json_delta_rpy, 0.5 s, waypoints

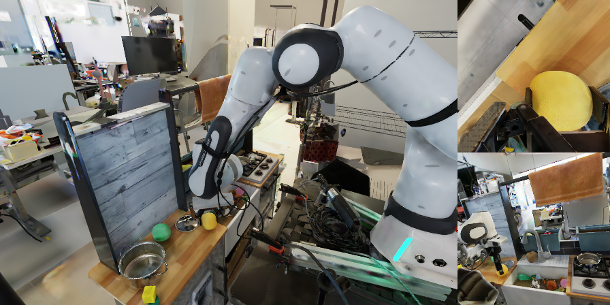R 577 72 32, 0 0 -100, 70 72 0, 58. Camera 143 604 669, 49 -75 -44, -84 -54 0

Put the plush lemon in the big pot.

{"arm": {"position": {"x": -0.2, "y": 1.1, "z": 28.5}, "rotation": {"roll": 0.6, "pitch": -0.6, "yaw": 0.1}, "grip": 0.20}}
